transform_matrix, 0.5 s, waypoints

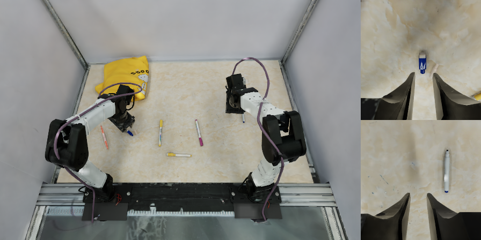R 364 -250 69, 49 -10 -87, -12 -99 5, 25. L 291 250 55, 22 25 -94, 76 -65 1, 24. Camera -186 -51 941, 50 5 -86, 1 -100 -5
right matrix: 0.865 -0.116 0.489 0.364 -0.078 -0.992 -0.098 -0.250 0.496 0.046 -0.867 0.069; gripper: 0.025
left matrix: 0.611 0.759 0.225 0.291 0.715 -0.651 0.255 0.250 0.339 0.005 -0.941 0.055; gripper: 0.024

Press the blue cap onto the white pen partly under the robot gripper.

right matrix: 0.868 -0.067 0.491 0.377 -0.053 -0.998 -0.043 -0.297 0.493 0.011 -0.870 0.073; gripper: 0.026
left matrix: 0.610 0.761 0.220 0.291 0.715 -0.649 0.259 0.250 0.340 0.000 -0.940 0.055; gripper: 0.025
